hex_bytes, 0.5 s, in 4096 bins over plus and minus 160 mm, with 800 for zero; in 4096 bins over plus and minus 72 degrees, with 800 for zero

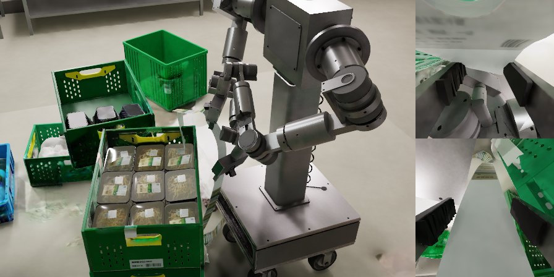R 62 1381 1712, -33 89 32, -75 -4 -66, 66. L 22 1062 1671, -18 95 25, 30 -19 94, 44. Camera 1905, 0 56 83, 100 0 0

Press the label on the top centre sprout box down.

A2885E8B58048B282850881E83476B80880C8039C9
